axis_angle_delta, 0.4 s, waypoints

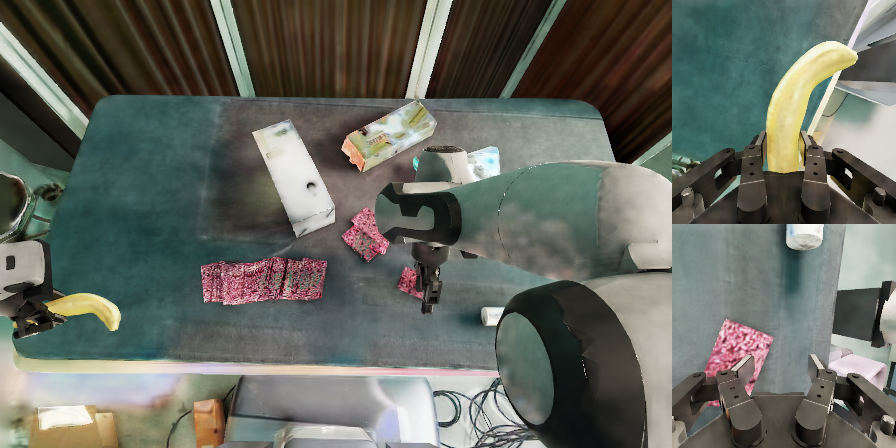R 393 -211 32, -59 -1 -81, -81 -1 59, 60. L 341 481 162, -1 0 -100, -94 -35 1, 35. Camera 190 -27 856, 41 1 -91, 0 -100 0

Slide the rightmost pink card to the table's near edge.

right position: -5.9 -3.2 -0.1; rotation: 0.15 -0.96 0.24 0.8; gripper: 6.0
left position: 0.0 0.0 0.0; rotation: -0.21 -0.96 0.21 0.1; gripper: 3.5
